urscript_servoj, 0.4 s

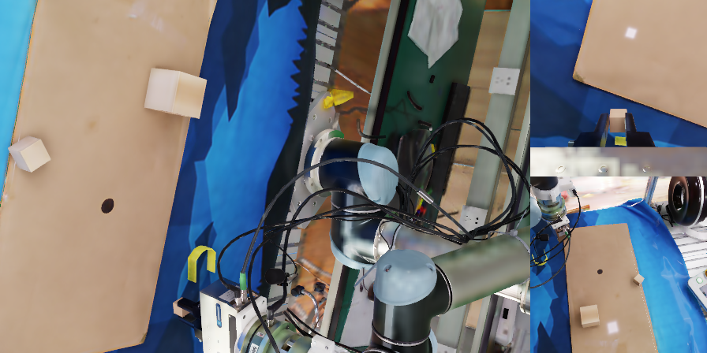R joints 18 -88 111 -113 -90 0, 413 246 71, 0 0 -100, 30 -95 0, 19. Camera 1072 -73 656, -81 10 -58, -59 -17 79
servoj([0.3062, -1.5401, 1.9399, -1.9755, -1.5745, -0.0033])
rq_move(211)

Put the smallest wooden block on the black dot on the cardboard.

servoj([0.0926, -1.4717, 1.8529, -1.9579, -1.5731, -0.2160])
rq_move(255)
